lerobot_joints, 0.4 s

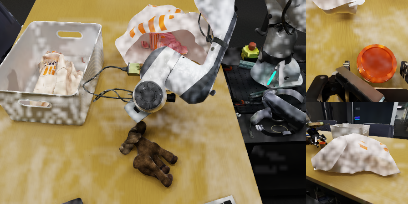R joints 22 37 21 -93 -40 92 -28, 501 246 30, -6 -67 -74, -100 9 0, 77. Camera 510 928 764, 0 -67 -74, -100 0 0
{"j1.pos": 21.9, "j2.pos": 37.5, "j3.pos": 21.1, "j4.pos": -93.5, "j5.pos": -40.0, "j6.pos": 91.7, "j7.pos": -27.7, "grip.pos": 93}

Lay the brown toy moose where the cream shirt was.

{"j1.pos": 21.8, "j2.pos": 36.7, "j3.pos": 21.2, "j4.pos": -93.7, "j5.pos": -39.9, "j6.pos": 91.4, "j7.pos": -28.1, "grip.pos": 92}
